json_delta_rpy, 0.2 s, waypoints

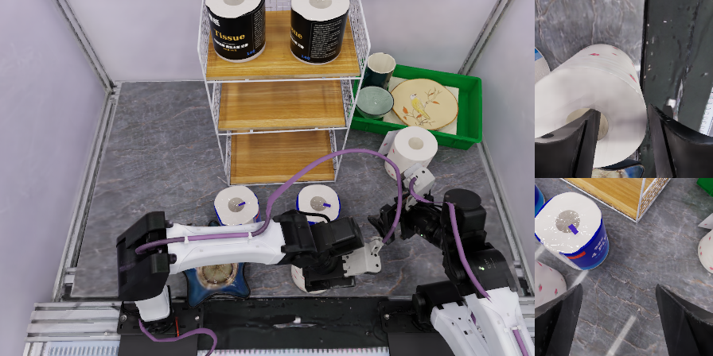R 198 -208 181, 73 53 -43, 58 -81 0, 76. L 77 -67 106, 0 -40 -92, -100 -1 0, 46. Camera -155 24 956, 49 3 -87, 0 -100 -3

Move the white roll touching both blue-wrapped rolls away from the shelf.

{"right": {"position": {"x": 0.0, "y": -0.3, "z": 0.6}, "rotation": {"roll": 0.1, "pitch": -0.1, "yaw": 0.0}}, "left": {"position": {"x": -0.2, "y": 3.2, "z": 26.5}, "rotation": {"roll": 0.0, "pitch": 0.4, "yaw": -0.3}, "grip": 0.70}}
